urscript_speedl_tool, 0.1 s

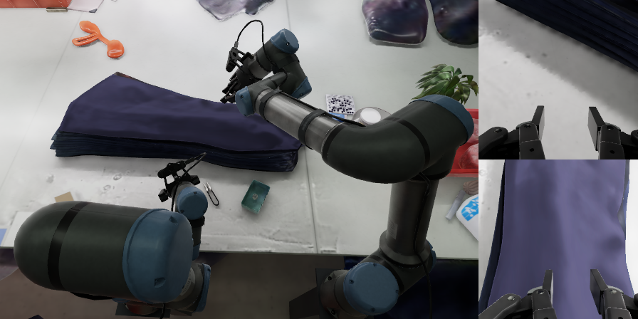R -41 783 726, -60 80 7, 12 0 99, 37. L -208 924 445, -34 76 55, 86 0 52, 44. Camera 1009, 1 86 51, 100 -1 0

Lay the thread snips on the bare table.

speedl(in_tool([0.003, -0.006, 0.006, 0.00, 0.00, 0.00]), a=5) # right
rq_move(144) # right
speedl(in_tool([0.000, 0.000, 0.000, 0.00, 0.00, 0.00]), a=5) # left
rq_move(127) # left
